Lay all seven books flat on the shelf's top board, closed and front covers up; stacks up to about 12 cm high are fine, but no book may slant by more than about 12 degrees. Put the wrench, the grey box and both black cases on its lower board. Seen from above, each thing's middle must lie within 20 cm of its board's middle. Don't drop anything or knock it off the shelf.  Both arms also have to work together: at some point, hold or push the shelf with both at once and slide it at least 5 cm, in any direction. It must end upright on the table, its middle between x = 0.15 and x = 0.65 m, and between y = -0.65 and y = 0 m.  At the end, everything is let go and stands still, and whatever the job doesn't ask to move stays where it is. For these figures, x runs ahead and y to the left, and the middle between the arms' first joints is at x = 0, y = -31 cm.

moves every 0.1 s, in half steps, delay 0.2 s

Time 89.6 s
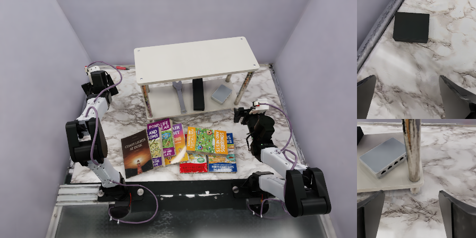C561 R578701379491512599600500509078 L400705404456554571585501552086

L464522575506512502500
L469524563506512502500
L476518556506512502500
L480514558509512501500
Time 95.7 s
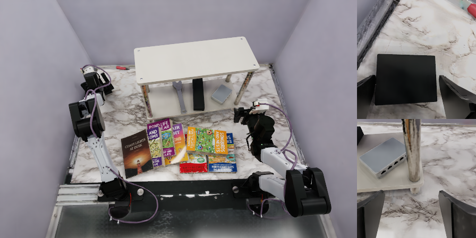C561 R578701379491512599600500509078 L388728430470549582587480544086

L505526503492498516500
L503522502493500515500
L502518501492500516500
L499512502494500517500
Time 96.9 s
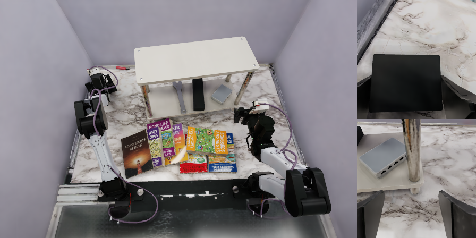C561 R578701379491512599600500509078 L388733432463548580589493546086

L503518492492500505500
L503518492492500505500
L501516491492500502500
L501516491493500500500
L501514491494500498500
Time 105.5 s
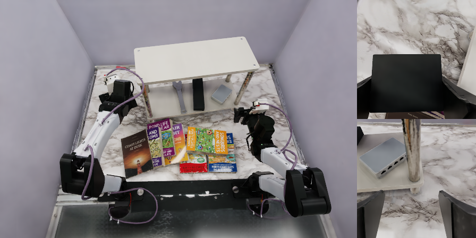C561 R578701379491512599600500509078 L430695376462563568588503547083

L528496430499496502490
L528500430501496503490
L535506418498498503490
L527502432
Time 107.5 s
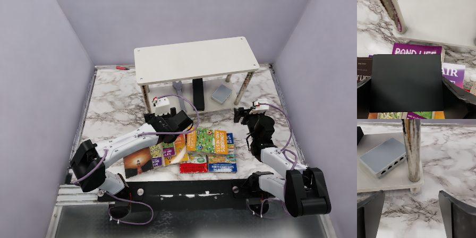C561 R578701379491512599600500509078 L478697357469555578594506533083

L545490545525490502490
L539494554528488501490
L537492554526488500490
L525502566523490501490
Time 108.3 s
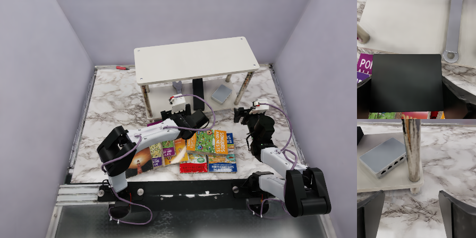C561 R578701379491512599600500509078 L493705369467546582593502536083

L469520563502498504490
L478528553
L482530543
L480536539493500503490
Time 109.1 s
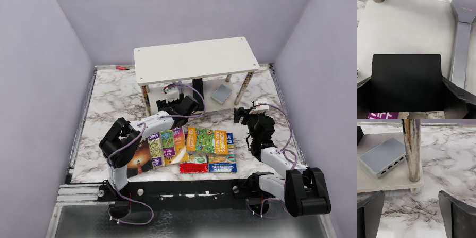C561 R578701379491512599600500509078 L486710386465545582592501539083

L489518514497498501490
L489520514
L485524516494498501490
L483522515
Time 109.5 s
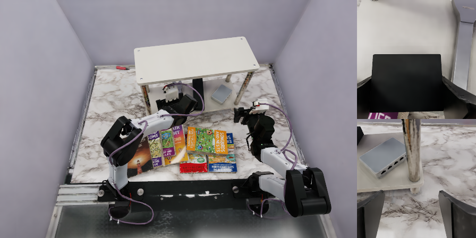C561 R578701379491512599600500509078 L486713388466546582593500538083

L485520516
L488514511
L490510508
L490508505
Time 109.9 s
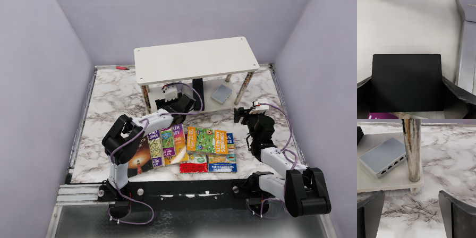C561 R578701379491512599600500509078 L485715390466548581593501538083

L490506505
L488506504
L489506502
L492506502
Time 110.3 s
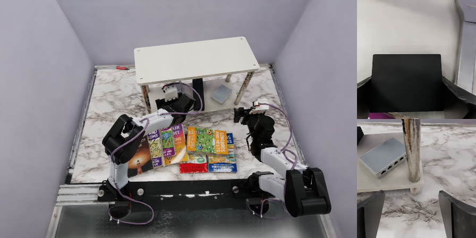C561 R578701379491512599600500509078 L485715390467548581593500538083

L494502501
hold
hold
hold
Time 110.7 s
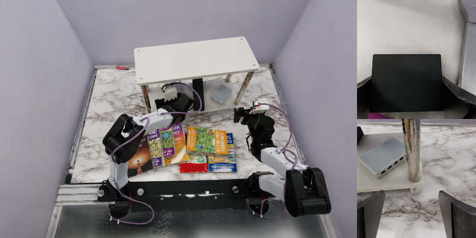C561 R578701379491512599600500509078 L484716391466548581592501538083

L498500499500498500514
R500498500 L498500499500498500505
L498480499
L498462499
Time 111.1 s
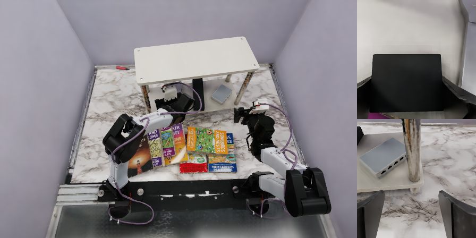C561 R578701379491512599600500509078 L484716391466548581592501538084

L500446496
L504430493
L517426470508498498500
L525428445513500499500
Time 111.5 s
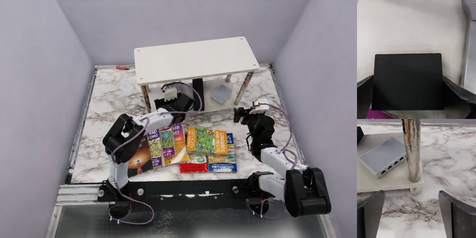C561 R578701379491512599600500509078 L484716390465549580592504538086

L533432422516498501500
L541440405516500501500
L522452402514500500500
L500458407512502500500
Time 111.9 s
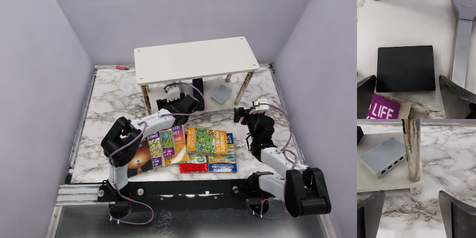C561 R578701379491512599600500509078 L488709384466546582593503537086

L469452419511510498500
L452438429512520493500
L433440448512532489493
L432442466511542486493
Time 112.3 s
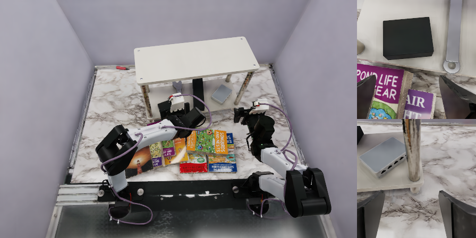C561 R578701379491512599600500509078 L490707371469543585595503533086

L459458486509538487494
L463470498512542489495
L469480500515550491495
L454494494519556496500
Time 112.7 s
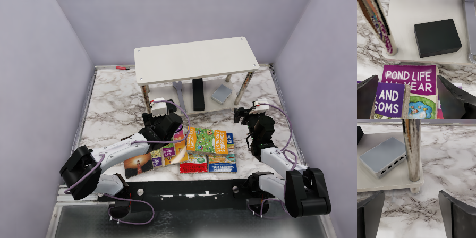C561 R578701379491512599600500509078 L476700364482540590598497521079

L456480495525556494500
L491466504526550493500
L507468500528550497500
L514476497527548498500
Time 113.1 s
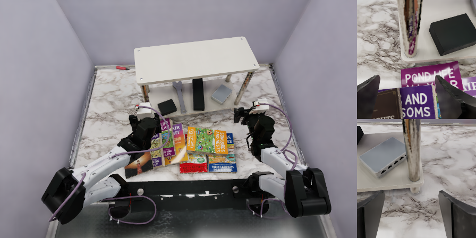C561 R578701379491512599600500509078 L462703363496536593600495506075

L504484493526544500500
L508476495523536498500
L517468496523536498500
L521470492523534498500
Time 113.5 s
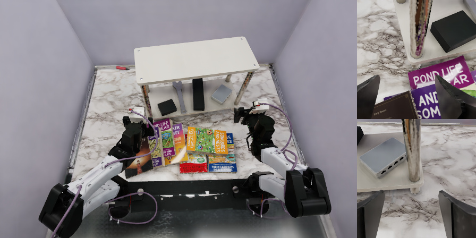C561 R578701379491512599600500509078 L458704362509528595600496491075

L516478489522532500500
L515480488520530498500
L514480490520528498500
L514478490520528498500
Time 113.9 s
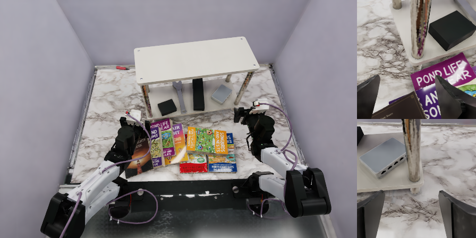C561 R578701379491512599600500509078 L456704361518523596598498482075

L518476490518524497500
L523474493515522498500
L527472496514518497500
L523476498511516498500
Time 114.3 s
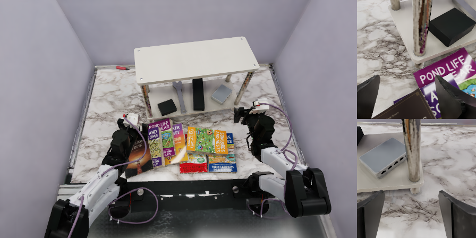C561 R578701379491512599600500509078 L455705360523519595597499477075

L518478497509514496500
L518480497508512498500
L515482498508510498500
L511488498506506499500
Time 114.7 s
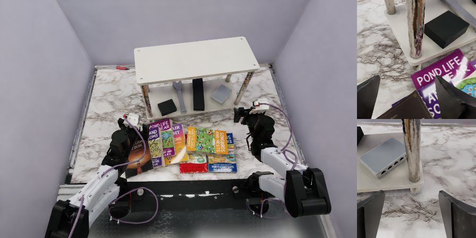C561 R578701379491512599600500509078 L456703360527516595596499473075

L508494498
L506500499
hold
hold
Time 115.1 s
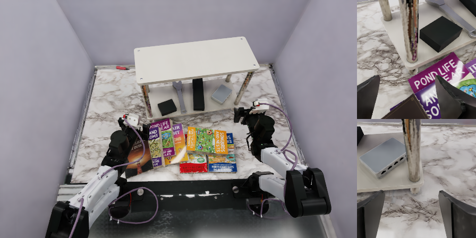C561 R578701379491512599600500509078 L457701360530513595595499470075

hold
hold
hold
hold
L497502501
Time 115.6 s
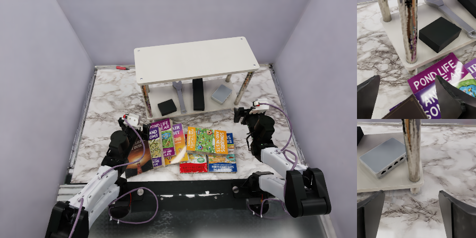C561 R578701379491512599600500509078 L458701360530513594595499469075

L497502501
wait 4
R498500522 L506502520
R495500544 L513502544
R494500565 L520496562
R494500572 L523476576507500497500
R494492572 L526442585519500493500
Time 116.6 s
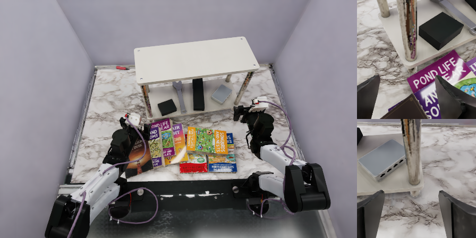C561 R578701382491513599600500509078 L458706362530519594595500469075

R494490572 L527420591527500491500
R493490571 L527428591524500492500
R493494571 L528440587521500492500
R495496549 L520444565519500493500
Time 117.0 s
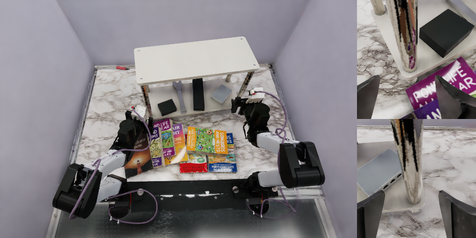C561 R577702394491514599600500509078 L461709371530522593595500469075

R498498525 L513448544517500492500
R501500506503500499460 L506448525516500494460
R502500501503500499460 L504452519516500494460
R500502500501500498460 L505456518513500494460
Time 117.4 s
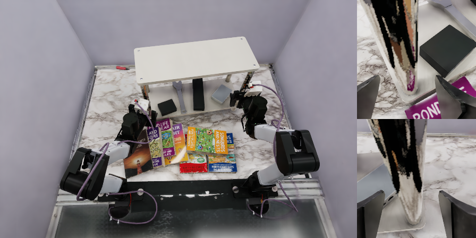C561 R576701401491513599600500509072 L464707379530520593595500469070

R500502500501500498472 L504456519513500494475
R500502500500500500477 L504462517510500495479
R500504500500500500488 L504468512509500496488
R500504500500500500488 L504470512509500496488
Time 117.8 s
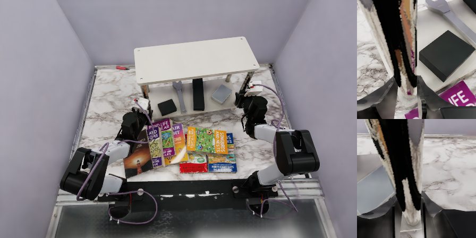C561 R577701401492512599600500508025 L464706379530518594595500469025

R498504499500500500488 L502470511509500496488
R496506500 L497472512509500496490
R491506499 L494474513509502496490
R479510496 L480478516509502496490
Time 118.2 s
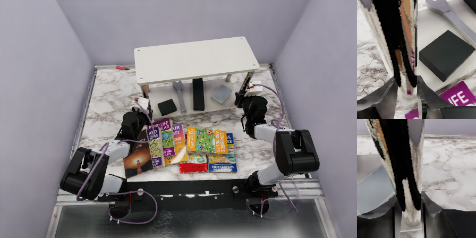C561 R577701401492512599600500508025 L464706380530518594595499469025

R467516493498502499490 L469482516509504496490
R452518490498504499490 L452484519509504496490
R440520486498506499490 L440486519511506498490
R431518482496506500490 L432486518509508496490
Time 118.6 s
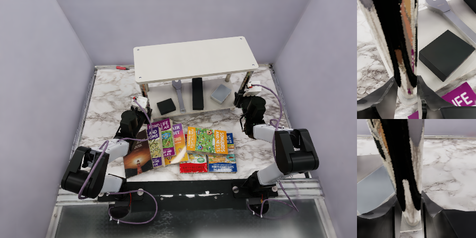C561 R575701402493511599600500507025 L462706381532519593595499468025

R425520481496506500490 L427486518509508496490
R420520480494506498490 L423486517508510495490
R417520481494506498490 L420486518508510495490
R415518481491506499490 L419486519508510495490
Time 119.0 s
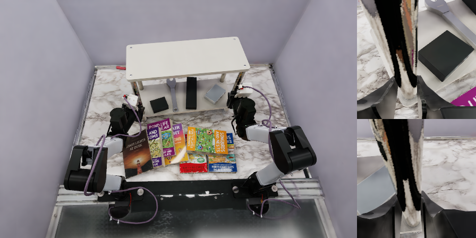C561 R566701400498509600600500502025 L452706384535517592593499465025

R420520484491506499490 L425486517506508494490
R439520487489504498490 L446486511505506496490
R450520489489502498490 L455486507505506496490
R457520489489502498490 L463486505503506495490
